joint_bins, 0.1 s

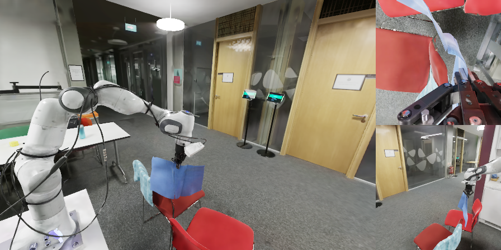R joints 13 22 -35 -103 21 114 -133, 585 -169 982, -6 13 -99, -97 -22 3, 3. Camera 97 -784 1495, 64 71 -30, 75 -66 3

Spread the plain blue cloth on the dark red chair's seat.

128 131 128 132 131 128 134 0
